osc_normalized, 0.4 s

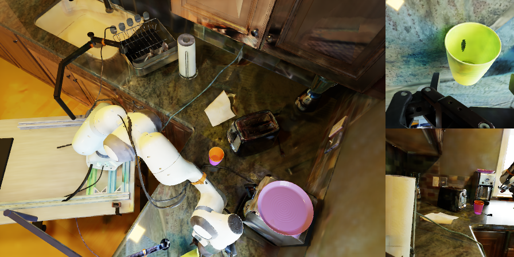R 406 -536 86, -40 -27 -88, 18 -96 21, 88. Camera 375 -519 1281, 5 45 -89, 100 -7 2

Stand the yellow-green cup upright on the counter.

[-0.045, -0.059, -0.219, 0.000, 0.000, 0.000, -1.00]
